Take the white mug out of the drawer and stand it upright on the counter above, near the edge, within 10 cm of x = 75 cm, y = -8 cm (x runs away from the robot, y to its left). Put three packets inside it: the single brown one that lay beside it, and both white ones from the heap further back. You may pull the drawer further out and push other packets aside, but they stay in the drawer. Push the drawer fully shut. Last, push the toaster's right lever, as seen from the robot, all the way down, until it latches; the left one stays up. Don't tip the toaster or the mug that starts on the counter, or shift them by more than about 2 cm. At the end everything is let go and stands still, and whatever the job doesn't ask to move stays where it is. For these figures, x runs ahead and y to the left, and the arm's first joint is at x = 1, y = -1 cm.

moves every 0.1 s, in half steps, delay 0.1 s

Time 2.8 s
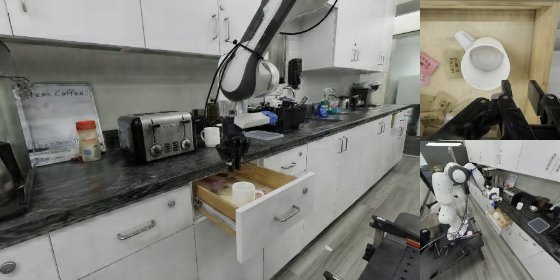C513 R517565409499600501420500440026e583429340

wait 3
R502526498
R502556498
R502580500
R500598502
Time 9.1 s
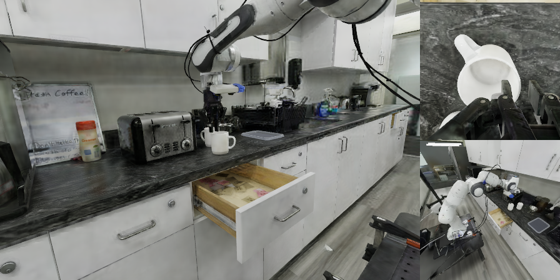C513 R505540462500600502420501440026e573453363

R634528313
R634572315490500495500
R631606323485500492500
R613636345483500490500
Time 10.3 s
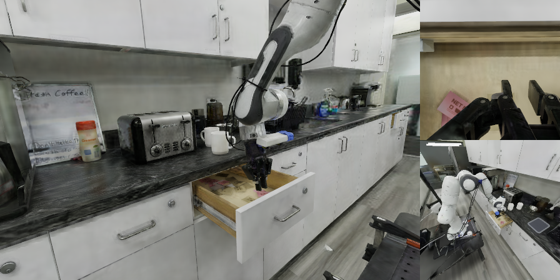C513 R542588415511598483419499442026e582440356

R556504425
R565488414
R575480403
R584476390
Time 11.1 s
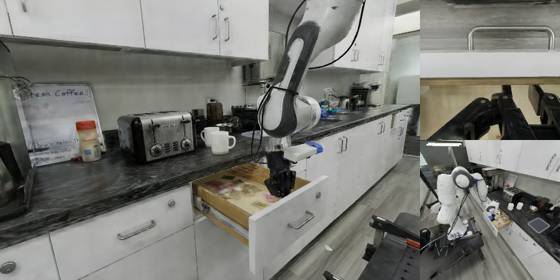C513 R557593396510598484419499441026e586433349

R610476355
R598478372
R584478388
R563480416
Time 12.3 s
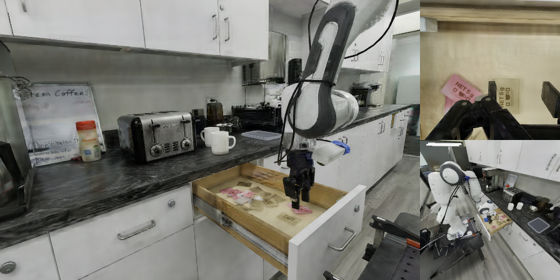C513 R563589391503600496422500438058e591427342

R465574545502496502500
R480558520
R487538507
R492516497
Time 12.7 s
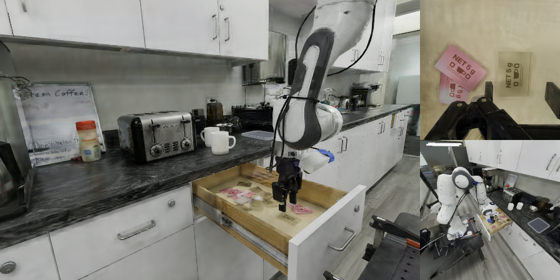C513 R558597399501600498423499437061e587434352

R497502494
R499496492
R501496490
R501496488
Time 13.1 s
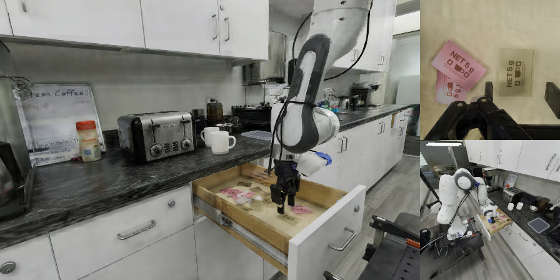C513 R557599400501600498423500436061e586436354

R501496488
R501496490
R503496492
R502494496
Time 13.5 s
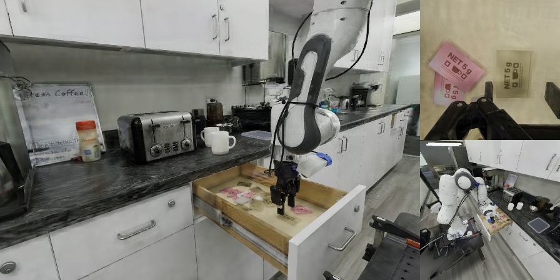C513 R557599399502600498423500436061e586436353

R502494498
R502494500
R502494500
hold
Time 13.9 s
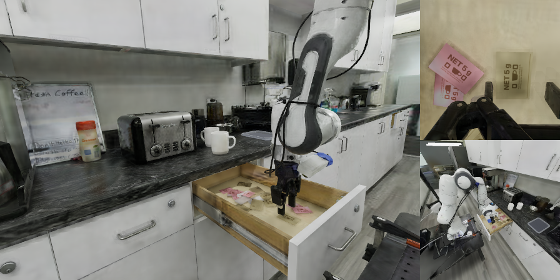C513 R557599399502600498423500436061e586436353

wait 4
R495506508500498500500
R492510517
R492518517
R492524517
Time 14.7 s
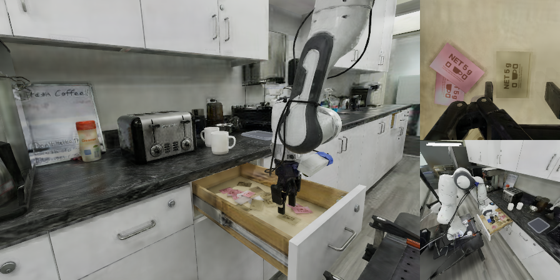C513 R557598399501600499423500436061e586435353

R495534514
R493544511
R493546511
R491546511
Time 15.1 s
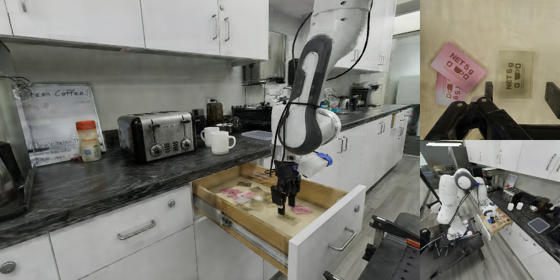C513 R558600400502600498423500436061e585436354

R491542511
R491536513
R491532513
R491528513
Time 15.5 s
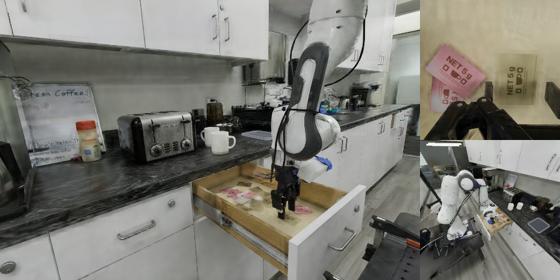C513 R558603399502600498424500435061e584439356

R491526511
R491526511
R493528509
R493530507
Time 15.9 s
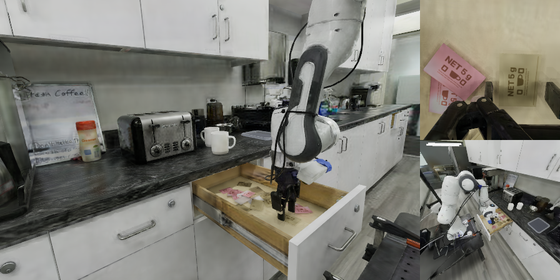C513 R557604400502600498424500435061e583440357

R495528506
R495524506
R493522507500500502471
R493520507500500502471
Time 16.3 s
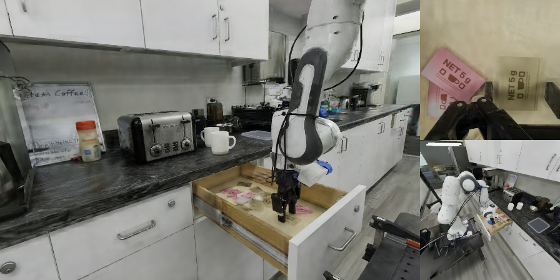C513 R558605399502600498424500435060e583441358

R493518507500500502474
R495514506500500502484e497512512
R497516506500500500488
R497516506500500500488
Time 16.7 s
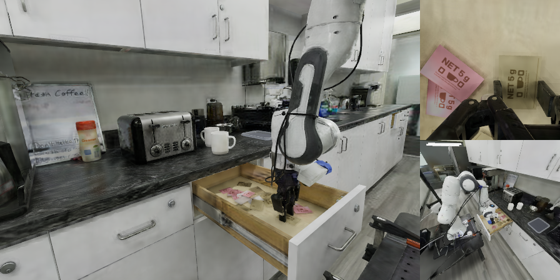C513 R557605399502600498424500435044e583440357

R497516506500500500488
R497516506
R497516506
R497516506
R497516506
R497516506
R497516506
R497516506
R497516506
R497516506
R497516506
R497504506
R497490506
R497462506
R497432506
R498390504500500504490
R500358500497498506490
R504326502500492518490
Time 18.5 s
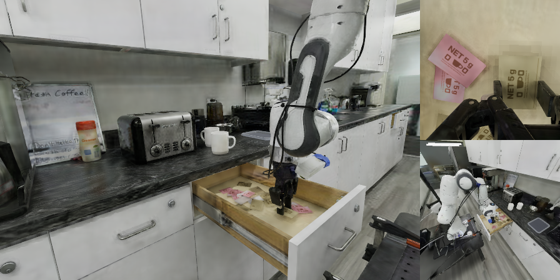C513 R556598402501600500424500435044e586436352

R508304505503486528490
R512294505506480537490
R515290506508476541490
R509292507510474543490
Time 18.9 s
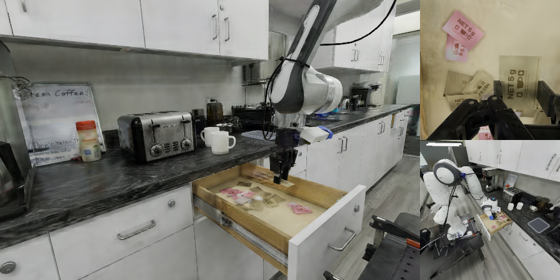C513 R554572405485599501427490432044e596423335

R499292510511472545490
R476304534517472550490
R456316560521472552490
R427354597531476553490
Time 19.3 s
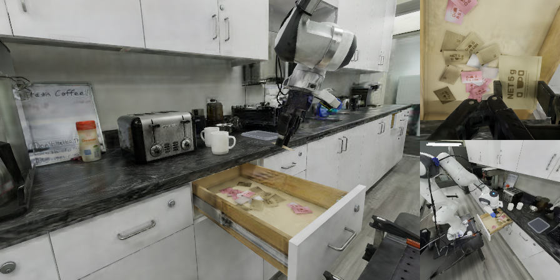C513 R555543409464593504438480424044e599417312

R404390627541478553490
R384432647543482549490
R376464662546484545490
R375486676546488543490
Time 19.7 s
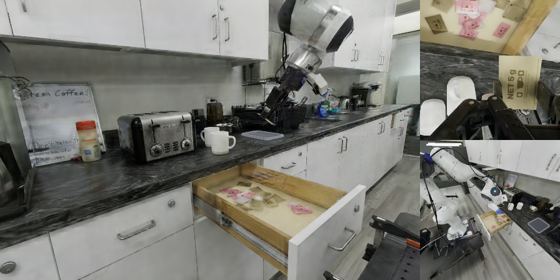C513 R543524424441579517451482415044e600417311

R374498686546490541490
R378504688544492539490
R380506688544492539490
R388522669535496530490
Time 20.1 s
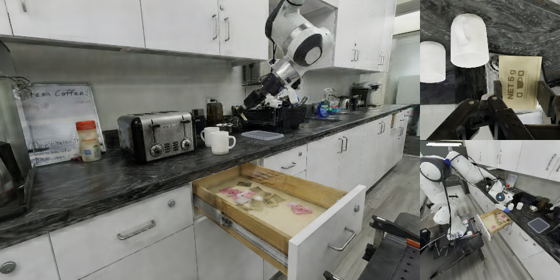C513 R526521445426561528458491409044e598421330

R396538650528498523490
R411546617517500514490
R424548593511502507490
R449532567508502505490
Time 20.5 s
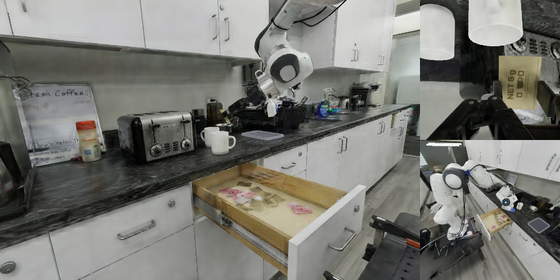C513 R514525462419549532462497408044e596430348

R467516549508504505490
R482502536508504503490
R489496529508504503490
R492496523506504503490
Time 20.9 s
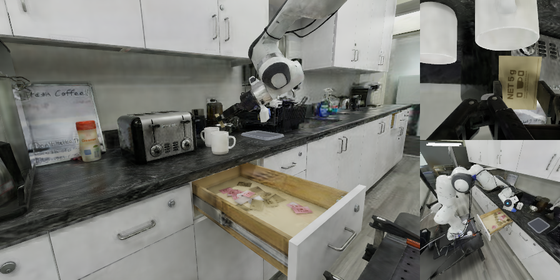C513 R509529466419549532462498408044e594434354

R490498521506504503490
R492502517
R495504512
R497504508
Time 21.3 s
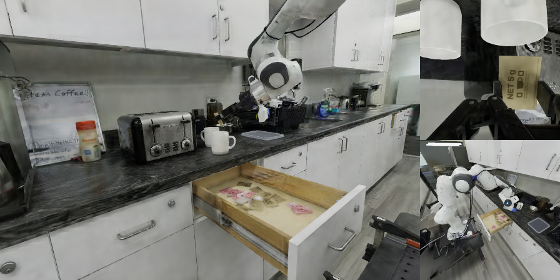C513 R508528469419547535461500408044e594435355

R500502504
hold
R502496498
R502496498
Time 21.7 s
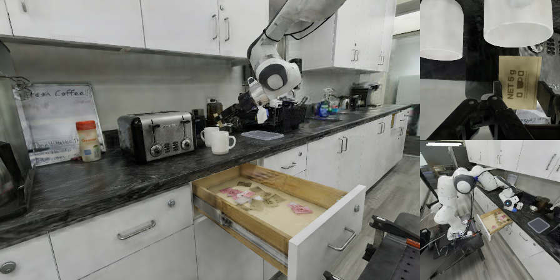C513 R508529470419547535460500408044e593436356

R502496496
R502498496
R502498496
R502498496
R502498496
R502498496
R497514508
R492528519
R492546517
R492560515
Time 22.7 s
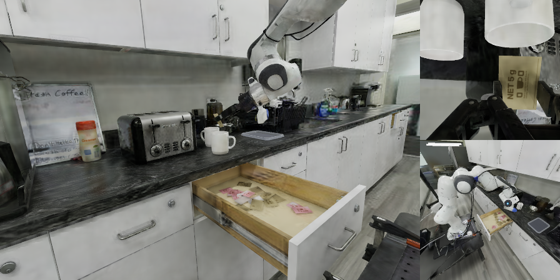C513 R508529470419547535460500408044e593437357

R496562504
R498558496
R498538498
R498522500
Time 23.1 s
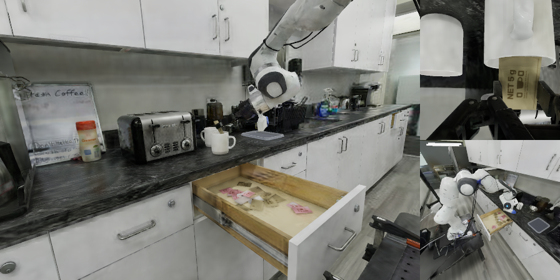C513 R508537470419547535460500408044e593439360

R498510500500500500514
R498506502500500500511
R500504502500500500511
R500506502
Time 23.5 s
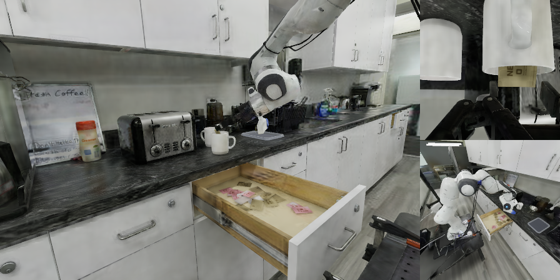C513 R508539469419547535460500408053e593440360

R517486492
R536466482
R547462457499490490500
R554460427498480478500
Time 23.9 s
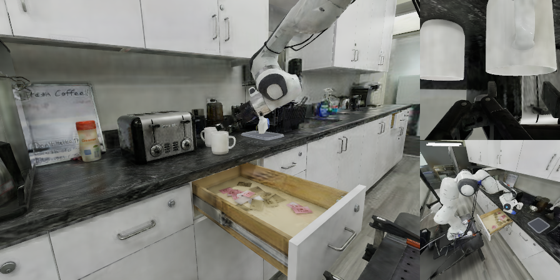C513 R510538470419547536460500408055e594439360

R547482382494460457500
R538504347490448443500
R534522327489442432500
R535534317488440426500
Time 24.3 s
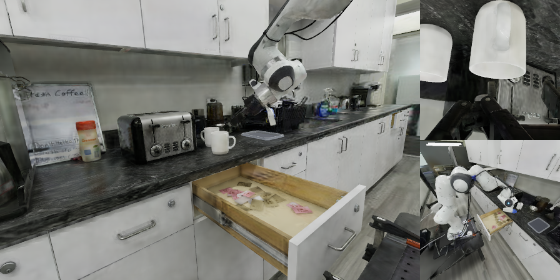C513 R515537459425562522478508403055e595433353

R537544323488440424500
R542550331488440422500
R542572354494442421486
R540594371502444422486
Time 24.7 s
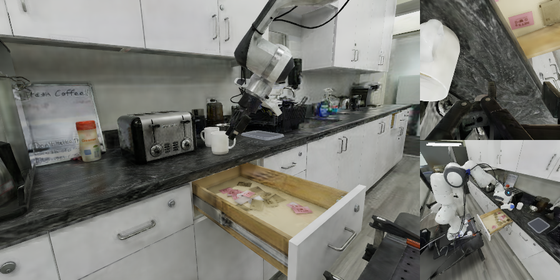C513 R516545436450586499514507401053e591429345

R530628405510446423466
R521656430518446425475
R514676461521452432460
R508688483524456440467
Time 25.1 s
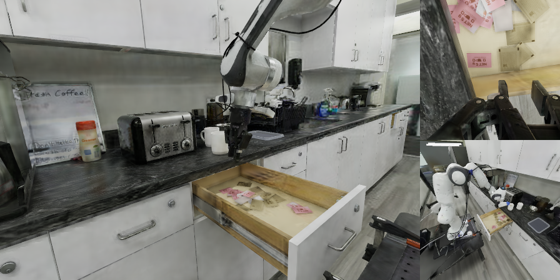C513 R518562421486599495546502411028e584431344

R508680499517472457476
R509666513511486475486
R512628523507498487495
R517596530505502490500
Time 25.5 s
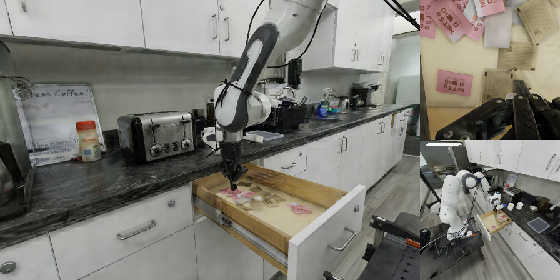C513 R517588416504600501560498420000e572442352

R515554528505504492500
R512522521505504492500
R508504517505504492500
R510496515505504492500
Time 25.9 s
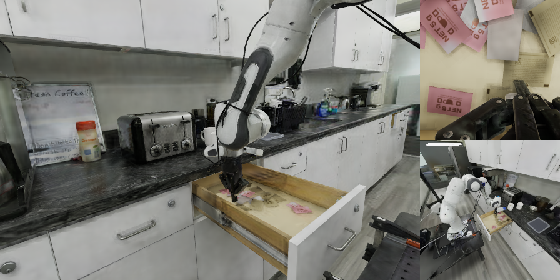C513 R517598418505600501561498420000e568449357

R513496511505504492500
R515498510505504492500
R514500505503504492500
R510500501501502494500
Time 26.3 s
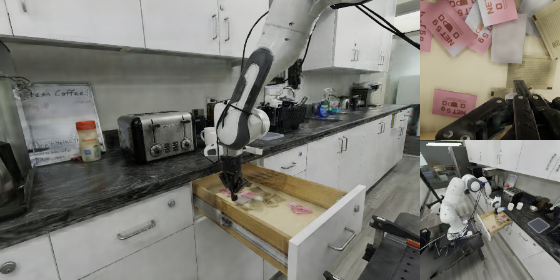C513 R518597420506600503560499420000e568449357

R506498499
R504498498
hold
hold
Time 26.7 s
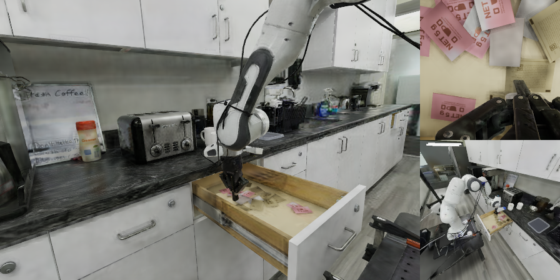C513 R519597420508600503559498419000e567449356

hold
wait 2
R504510504500504500500
R505518509500508500500
R505526509500508500500
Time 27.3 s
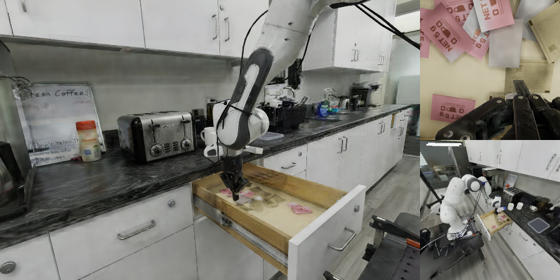C513 R519597420508600503559498419000e567449356

R501532508
R497532506
R495530506
R493526505
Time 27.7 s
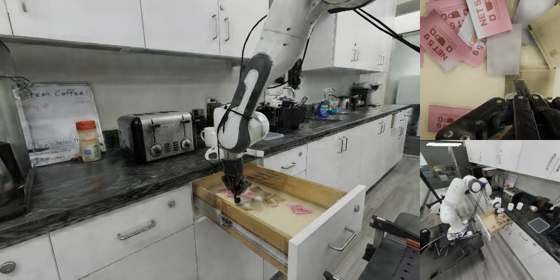C513 R520601420510600502557496418000e566451358

R493524505
R489516513504500504522
R484512518504500504522
R482508522504500504540
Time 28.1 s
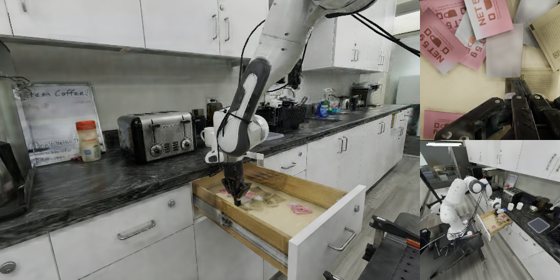C513 R520603420510599502556496417007e566453359

R482508522504500504532
R486510517502500504534
R491510511502500502525
R499510510502500502517
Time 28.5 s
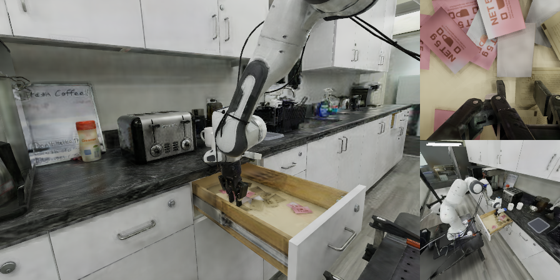C513 R518603423509600503556497417042e565454359

R505508513502500502508
R514506518
R522504522
R528504525500498504495
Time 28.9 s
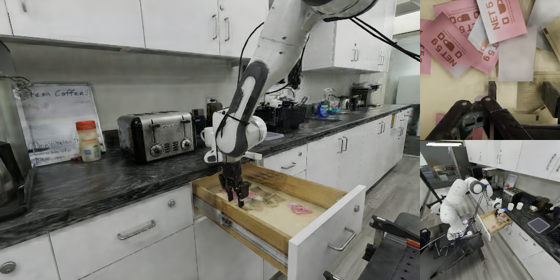C513 R520604424510599503556497417055e565455360

R530502525500498504495
R520508518
R511512511496496502500
R500516502
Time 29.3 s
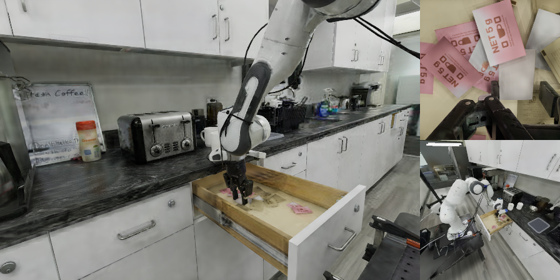C513 R524604427510599503555497416049e567455361

R496520498
R494518497
R496518498
R496518498498496504476
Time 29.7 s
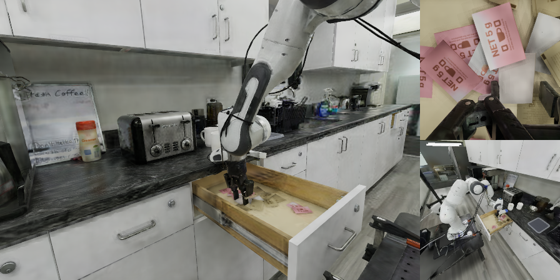C513 R525604427510599502555496417049e567455362

R496518498498496504476
R496518496498496504479
R499520492498496502488
R499520492498496502488
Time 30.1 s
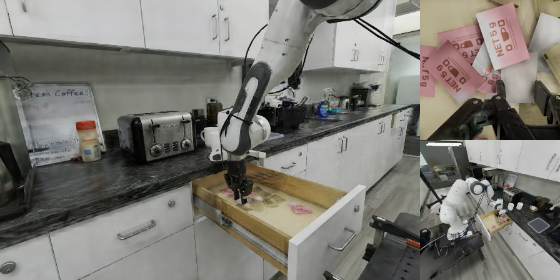C513 R524604428510599503555497417038e567455362

R499520492498498502488
R499520492
R499520492
R499520492
R499520492
R499520492
R499520492
R499520494
R499520494
R499520494
R499520492
R499520492
R499508492
R499498492
R488496479502498504490
R477492465503498506490
R477482447503498506490
R481470430503500506490
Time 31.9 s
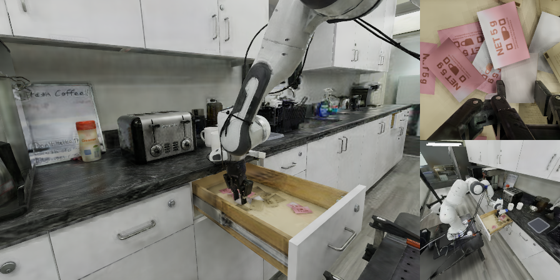C513 R523604427510599503557497418038e567454361

R490434439504502504490
R499400454
R508352481501514514490
R521318494495522524490
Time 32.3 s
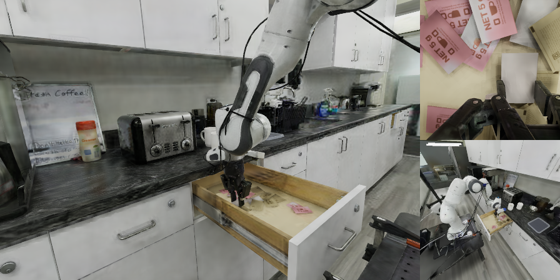C513 R520600421508600503558498418038e569450358

R534292502488536535490
R546280503485540543490
R550278501483542548490
R549280497483542548490
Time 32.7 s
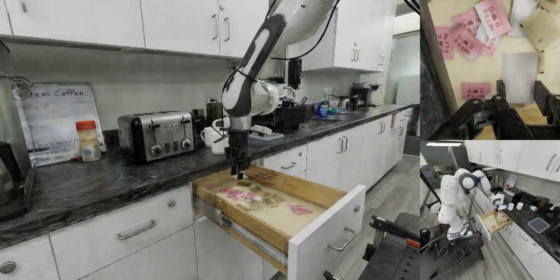C513 R521574425491600499543503410037e582436351

R538286504482544552490
R529292513482548554490
R508320539487552563490
R493344564495556568490
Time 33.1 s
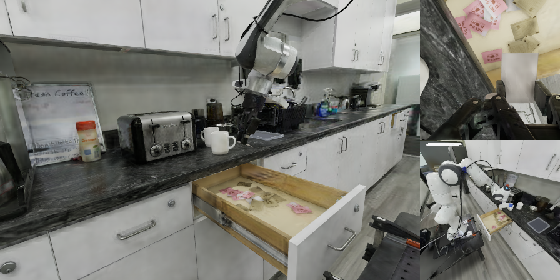C513 R526544430464593495519502402038e594426340

R470384597502558575490
R455416620508560577490
R443446641512562576490
R439468657512562574490
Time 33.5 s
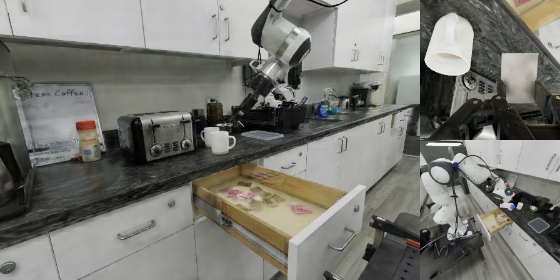C513 R522525443432572510488503401038e598424337

R435502644510550555490
R436524632508538539490
R443538605506524521490
R449540583505514511490
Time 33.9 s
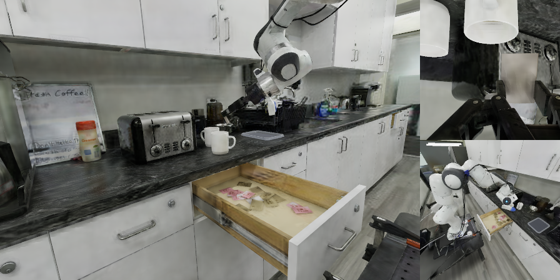C513 R513524461419550530465499406038e597430348

R466528557504510504490
R482514538504508500490
R493502525504508498490
R500494516504508498490
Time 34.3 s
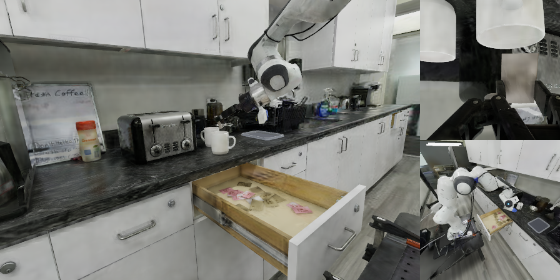C513 R507529468417547531464498407037e596436357

R503492512504508498490
R503494508502508498490
R502496504502506498490
hold
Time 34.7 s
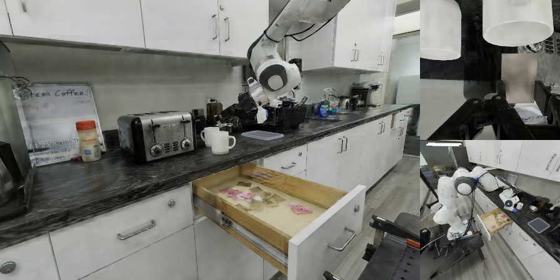C513 R507529470418546534461499408037e595437358

hold
R502498498
R504498498
R504496498
